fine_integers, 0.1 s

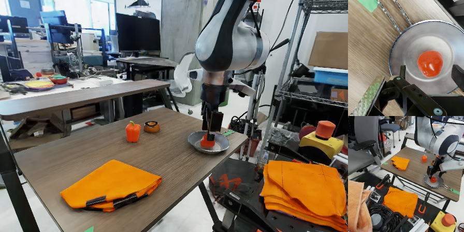R 550 -100 46, 1 1 -100, -72 69 0, 72. Camera 253 411 331, 61 -70 -37, -74 -67 5
54995,-10041,4593,-12252,28801,42,7198

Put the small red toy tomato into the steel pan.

54172,-10045,11761,-12371,28974,105,7240
